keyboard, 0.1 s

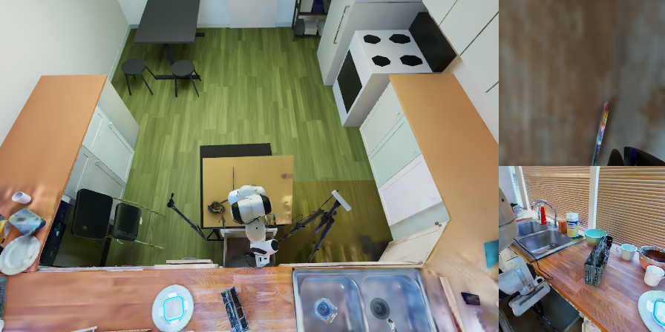R 14 1848 253, -46 89 -5, 12 1 -99, 4. Camera 1701, 0 88 48, 100 0 0

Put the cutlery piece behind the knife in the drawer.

> x4
